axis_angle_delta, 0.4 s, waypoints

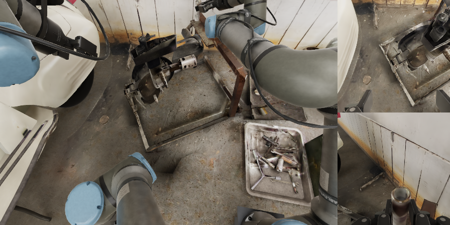R 867 32 482, 48 71 -51, 83 -56 0, 27. L 372 346 603, 46 -1 -89, 3 -100 2, 88. Camera 33 4 944, 48 14 -87, 17 -98 -7

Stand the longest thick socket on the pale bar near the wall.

right position: 0.2 0.4 -0.3; rotation: -0.19 -0.15 0.97 0.4; gripper: 0.0
